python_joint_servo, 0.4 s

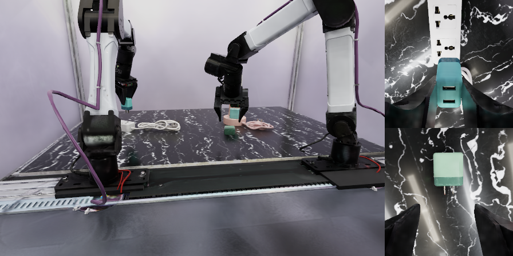R joints 48 101 70 -43 29 60, 285 -77 76, 53 -15 -84, -29 -96 -1, 65. L joints -2 115 102 -63 -17 -55, 425 316 125, 25 28 -93, 81 -58 4, 27. Camera -484 163 282, 95 -12 -30, -13 -99 0
right.servo_j([0.830, 1.762, 1.227, -0.759, 0.508, 1.054])
right.gripper.move(0.065)
left.servo_j([-0.036, 2.004, 1.788, -1.106, -0.292, -0.952])
left.gripper.move(0.027)

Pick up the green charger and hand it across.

right.servo_j([0.840, 1.768, 1.220, -0.744, 0.551, 1.062])
right.gripper.move(0.066)
left.servo_j([-0.022, 2.042, 1.782, -1.104, -0.294, -0.947])
left.gripper.move(0.000)
